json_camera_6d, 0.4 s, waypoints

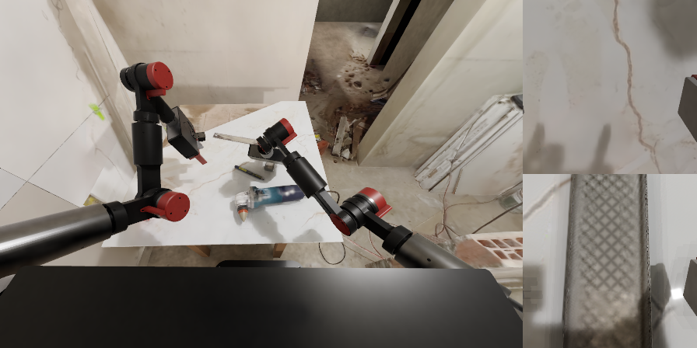R 40 -65 789, 12 6 99, 97 20 -13, 70. L -220 -75 653, 24 48 84, 34 78 -53, 70. Base. Head 0 56. Camera 643, 1 -57 -82
{"right": {"position": [0.040, -0.065, 0.789], "rotation": [0.201, -0.979, 0.034, 0.973, 0.196, -0.126], "gripper": 0.070}, "left": {"position": [-0.220, -0.075, 0.653], "rotation": [0.911, -0.413, -0.026, 0.336, 0.776, -0.535], "gripper": 0.070}, "base": [0.000, 0.000, 0.000], "head": [0.000, 0.976]}

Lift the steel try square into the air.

{"right": {"position": [0.039, -0.057, 0.798], "rotation": [0.201, -0.979, 0.034, 0.973, 0.196, -0.125], "gripper": 0.070}, "left": {"position": [-0.220, -0.075, 0.653], "rotation": [0.910, -0.413, -0.027, 0.336, 0.776, -0.534], "gripper": 0.070}, "base": [0.000, 0.000, 0.000], "head": [0.000, 0.975]}
